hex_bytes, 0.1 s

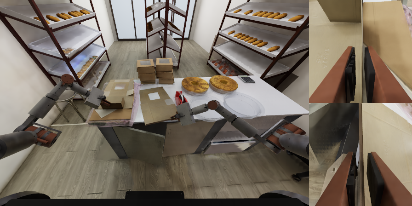R 137 633 480, -72 68 18, -23 -46 86, 11. L -359 574 572, 66 75 10, 6 8 -100, 9. Base. Camera 684, 0 70 71, 100 0 0

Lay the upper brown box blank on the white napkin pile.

800800800800800800FFF800800800800800800C8B800800800
